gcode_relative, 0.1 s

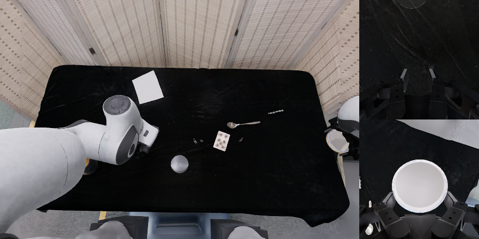R 358 -542 205, 0 0 -100, -95 -32 0, 81. L 355 165 100, -3 0 -100, -93 37 3, 33. Camera 133 -9 861, 41 2 -91, 4 -100 -1

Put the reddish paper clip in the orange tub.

T1 G91 G1 X0.0 Y0.0 Z0.0 A0.0 B0.0 C0.0 S42.0
T2 G91 G1 X3.5 Y13.1 Z-3.9 A0.1 B-0.1 C-1.1 S33.3
